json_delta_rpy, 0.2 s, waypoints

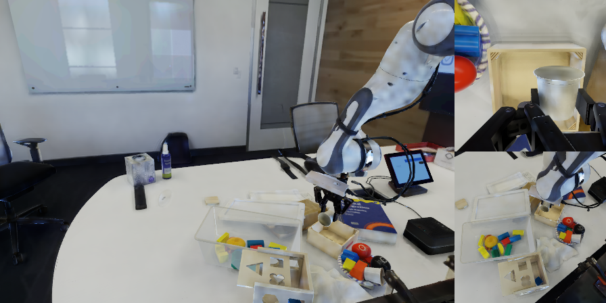R 546 2 123, 0 0 -100, 91 41 0, 44. Camera -141 615 676, 89 -29 -36, -30 -95 3

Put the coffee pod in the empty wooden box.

{"arm": {"position": {"x": -1.9, "y": -1.9, "z": -15.3}, "rotation": {"roll": -0.1, "pitch": 0.0, "yaw": 0.1}, "grip": 0.05}}
